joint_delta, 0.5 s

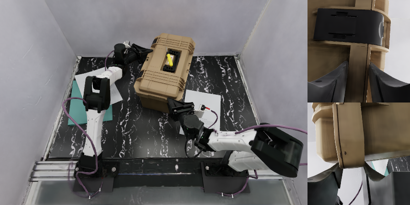R joints 58 78 19 50 43 97, 275 -49 174, 97 23 -11, -10 -2 -99, 30. L joints -10 144 110 25 39 -85, 611 52 171, 64 -76 -9, 7 -6 100, 32. Camera -121 24 846, 51 1 -86, -1 -100 -2

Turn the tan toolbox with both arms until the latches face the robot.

R345294409431256447470 L522344241625560489468
